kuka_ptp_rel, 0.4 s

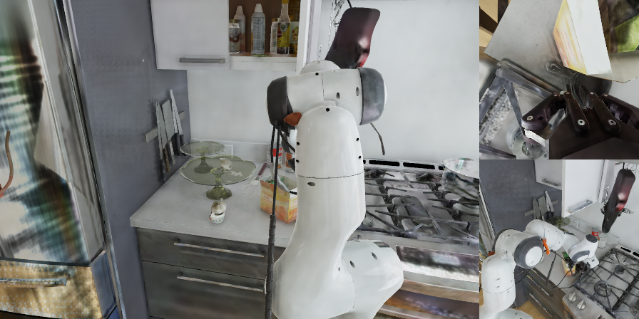R joints 8 14 -32 -122 27 137 37, 550 -208 40, 15 12 -98, 98 15 16, 21. Camera -383 252 631, 91 -19 -38, -21 -98 0

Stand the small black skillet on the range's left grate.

PTP_REL {A1 -0.27, A2 0.94, A3 0.49, A4 -0.12, A5 1.04, A6 0.87, A7 -0.85}
GRIP(19.0)
